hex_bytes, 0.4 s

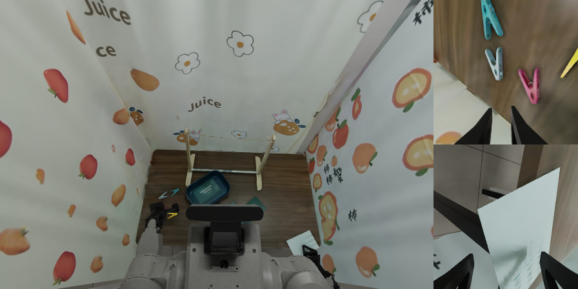R 452 1301 57, -13 71 69, -15 -70 69, 63. L -318 1211 278, -14 82 56, 21 58 -79, 18. Camera 1304, -1 88 47, 100 1 0

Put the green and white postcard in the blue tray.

8048597F24AB8137F949D800800800800800800C9B
